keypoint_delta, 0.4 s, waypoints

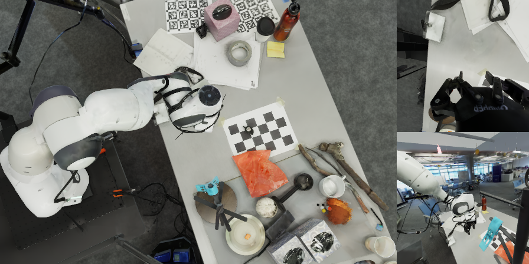R 19 1372 288, -2 100 -1, 82 2 57, 69. Camera 1465, -1 99 17, 100 1 0

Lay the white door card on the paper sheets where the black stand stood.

R410502507487501511522497493
